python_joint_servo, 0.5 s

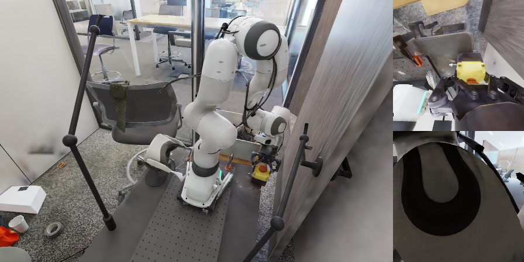R joints -33 8 -20 -159 -27 146 155, 133 -254 155, -42 6 -91, -7 -100 -4, 73. Camera -595 -167 926, 75 27 -61, 35 -94 1
arm.servo_j([-0.572, 0.141, -0.345, -2.782, -0.478, 2.546, 2.714])
arm.gripper.move(0.073)

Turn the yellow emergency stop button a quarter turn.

arm.servo_j([-0.565, 0.150, -0.340, -2.780, -0.470, 2.516, 2.735])
arm.gripper.move(0.033)
